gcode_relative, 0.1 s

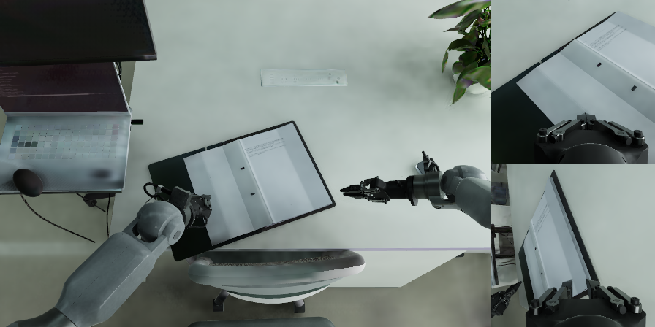R 557 -249 58, 22 80 -56, -14 -54 -83, 23. L 559 138 55, 57 -31 -76, -47 -88 0, 0. Camera 114 52 1095, 47 -2 -88, -4 -100 0

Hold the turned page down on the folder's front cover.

T1 G91 G1 X1.1 Y5.0 Z-6.9 A-0.2 B0.0 C0.1 S23.2
T2 G91 G1 X0.6 Y0.0 Z-10.4 A-0.3 B0.0 C0.0 S0.0
